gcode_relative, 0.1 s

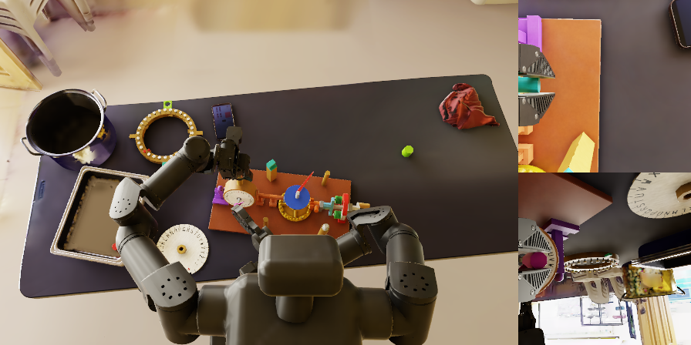R 340 154 102, 75 63 -22, 24 5 97, 20. L 464 138 74, 4 -7 -100, -11 -99 7, 18. Camera -47 52 1351, 39 2 -92, 1 -100 -2

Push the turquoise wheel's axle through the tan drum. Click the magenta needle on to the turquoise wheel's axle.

T1 G91 G1 X0.0 Y0.0 Z0.0 A0.0 B0.0 C0.0 S0.0
T2 G91 G1 X0.0 Y0.0 Z0.0 A0.0 B0.0 C0.0 S0.0
